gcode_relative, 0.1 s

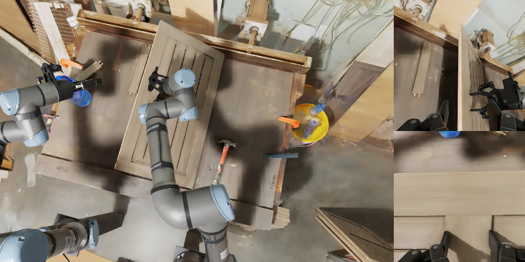R 733 41 166, -2 49 -87, 100 2 -1, 57. L 659 242 377, 64 -46 -62, 2 -79 61, 57. Camera 339 -254 1336, 23 6 -97, 25 -97 0

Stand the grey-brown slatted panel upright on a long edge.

T1 G91 G1 X0.2 Y-4.7 Z5.4 A1.4 B0.0 C0.0 S16.8
T2 G91 G1 X6.7 Y-18.4 Z-14.4 A-2.3 B0.6 C-0.5 S49.4
